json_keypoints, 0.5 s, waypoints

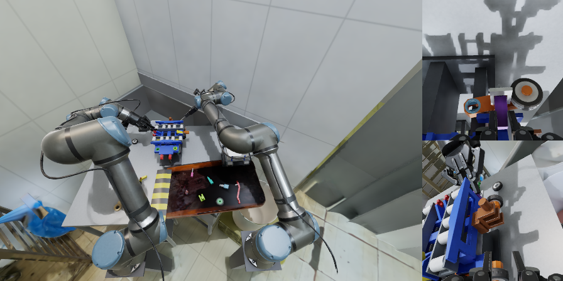R 775 70 173, -32 79 -53, 86 0 -52, 24. L 682 290 136, 1 -70 -71, 100 2 0, 14. Camera -92 -51 951, 63 -4 -77, -4 -100 2
{"right": {"points": [813.0, -24.5, 235.9, 755.6, 70.0, 184.2, 793.5, 70.1, 161.3]}, "left": {"points": [680.3, 374.9, 221.5, 698.9, 290.6, 136.4, 665.1, 290.1, 136.2]}}

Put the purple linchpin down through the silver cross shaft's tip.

{"right": {"points": [813.1, -24.4, 236.0, 755.8, 70.0, 184.2, 793.3, 70.1, 161.5]}, "left": {"points": [680.9, 375.5, 221.2, 709.6, 291.5, 136.1, 655.7, 290.6, 135.8]}}
